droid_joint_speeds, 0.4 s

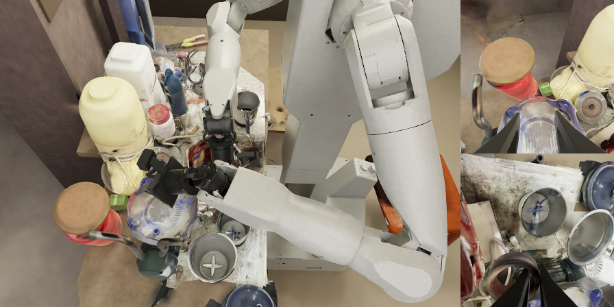R joints -47 -11 88 103 40 4 72, 297 249 226, -8 36 -93, -3 93 36, 10. L joints -26 48 10 -129 52 40 -7, 486 321 365, 80 -26 -54, -29 -96 2, 36. Camera 270 739 1152, 1 -54 -84, -100 -2 0

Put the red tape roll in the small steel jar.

[0.06, 0.18, 0.11, -0.22, 0.14, 0.04, -0.16, 1.00, 0.16, -0.05, -0.10, 0.06, 0.22, 0.05, -0.47, 0.60]
